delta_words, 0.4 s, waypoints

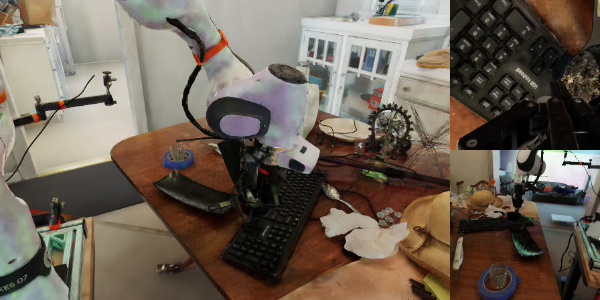R 83 455 581, -6 97 22, -27 -23 94, 4. Camera 542, -1 46 89, 100 1 0

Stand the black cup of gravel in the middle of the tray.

R left 131 up 7 away 91 ccw 10 close 4
